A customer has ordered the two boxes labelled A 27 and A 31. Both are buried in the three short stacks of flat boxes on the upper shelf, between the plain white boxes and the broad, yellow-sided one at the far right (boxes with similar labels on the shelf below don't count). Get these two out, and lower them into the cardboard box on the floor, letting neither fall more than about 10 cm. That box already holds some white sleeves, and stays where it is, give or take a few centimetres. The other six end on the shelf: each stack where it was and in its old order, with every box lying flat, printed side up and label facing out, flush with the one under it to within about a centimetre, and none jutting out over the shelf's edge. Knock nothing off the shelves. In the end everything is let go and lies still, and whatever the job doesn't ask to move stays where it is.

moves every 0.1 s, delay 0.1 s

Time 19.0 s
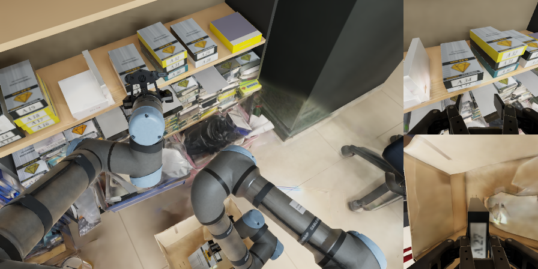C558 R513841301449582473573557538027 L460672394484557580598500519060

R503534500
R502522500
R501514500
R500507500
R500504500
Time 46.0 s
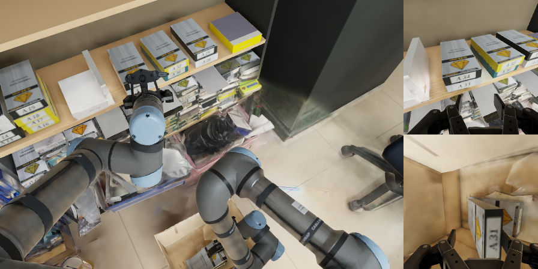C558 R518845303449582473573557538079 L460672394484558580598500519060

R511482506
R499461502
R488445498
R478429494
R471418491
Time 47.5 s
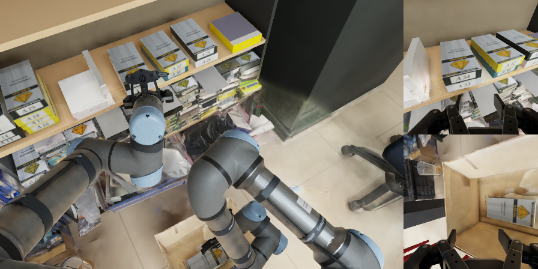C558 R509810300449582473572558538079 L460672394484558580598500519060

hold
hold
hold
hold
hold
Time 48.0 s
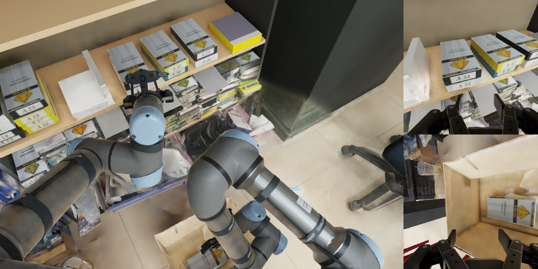C558 R508810300449582473573557538079 L460672394484558580598500519060

hold
hold
hold
hold
hold
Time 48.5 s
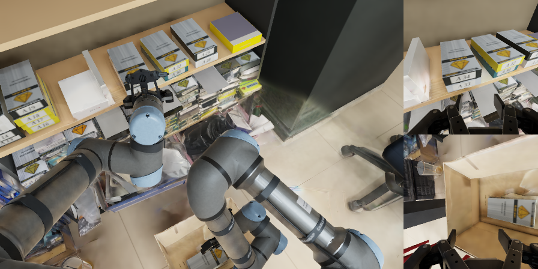C558 R508810300449582473573557538079 L460672394484558580598500519060

hold
hold
hold
hold
hold
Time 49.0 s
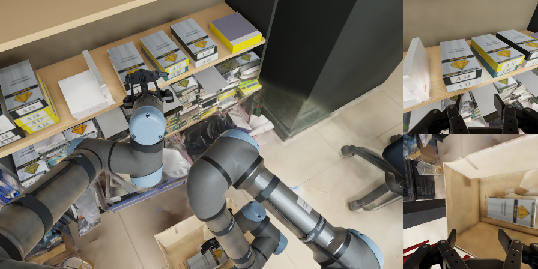C558 R508810300449582473573557538078 L460672394484558580598500519060

done
